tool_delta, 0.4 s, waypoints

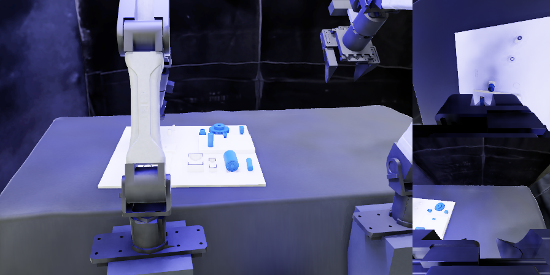R 346 232 966, -10 71 69, 99 1 14, 74. L -171 404 969, -24 95 21, 97 25 0, 7. Camera 441, 0 38 93, 100 0 0

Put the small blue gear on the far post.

R500500500500500500500 L507509502496501499493
